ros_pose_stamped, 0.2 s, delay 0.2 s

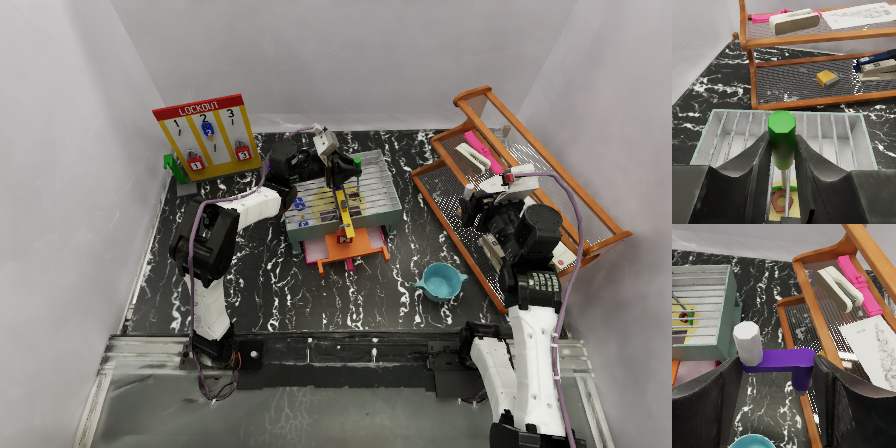R 269 -286 303, 97 18 -16, 18 -98 -1, 57. L 424 -31 223, 28 -96 1, -96 -28 -2, 18. Camera -192 2 962, 51 2 -86, 1 -100 -2
right_pose: {position: {x: 0.2692, y: -0.2863, z: 0.3026}, orientation: {x: -0.758, y: -0.067, z: -0.646, w: 0.062}}
right_gripper: {position: 0.0567}
left_pose: {position: {x: 0.4242, y: -0.0313, z: 0.2230}, orientation: {x: 0.559, y: -0.425, z: 0.573, w: 0.422}}
left_gripper: {position: 0.0179}

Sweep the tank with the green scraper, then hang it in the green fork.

right_pose: {position: {x: 0.2692, y: -0.2863, z: 0.3024}, orientation: {x: -0.759, y: -0.067, z: -0.645, w: 0.062}}
right_gripper: {position: 0.0161}
left_pose: {position: {x: 0.4238, y: -0.0219, z: 0.2223}, orientation: {x: 0.571, y: -0.422, z: 0.568, w: 0.416}}
left_gripper: {position: 0.0000}
